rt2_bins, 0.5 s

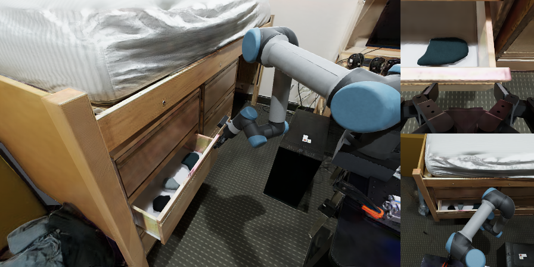R 585 -59 -724, 51 11 -85, 20 -98 0, 85. Camera 135 693 0, 49 -63 -60, -78 -62 2

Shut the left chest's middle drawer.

0 150 133 127 131 115 129 0
